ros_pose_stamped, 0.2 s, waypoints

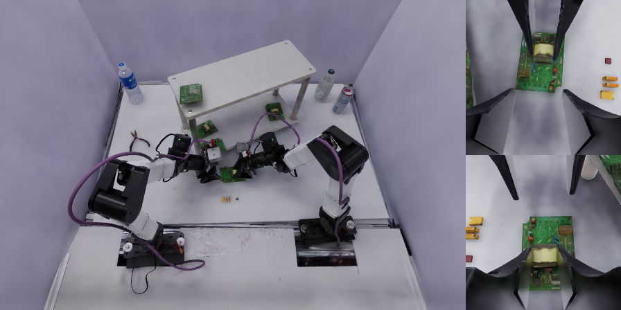R 247 1 33, 0 92 -39, 100 -1 -3, 28. L 247 70 61, 8 -87 -49, -100 -8 -1, 54. Camera -204 70 941, 50 -7 -86, -10 -99 1
right_pose: {position: {x: 0.2469, y: 0.0012, z: 0.0334}, orientation: {x: -0.599, y: -0.580, z: -0.386, w: 0.395}}
right_gripper: {position: 0.0276}
left_pose: {position: {x: 0.2469, y: 0.0699, z: 0.0612}, orientation: {x: 0.635, y: -0.586, z: 0.372, w: 0.338}}
left_gripper: {position: 0.0537}

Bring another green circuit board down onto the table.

right_pose: {position: {x: 0.2440, y: 0.0026, z: 0.0334}, orientation: {x: -0.589, y: -0.584, z: -0.389, w: 0.400}}
right_gripper: {position: 0.0115}
left_pose: {position: {x: 0.2429, y: 0.0630, z: 0.0668}, orientation: {x: 0.601, y: -0.589, z: 0.379, w: 0.385}}
left_gripper: {position: 0.0545}
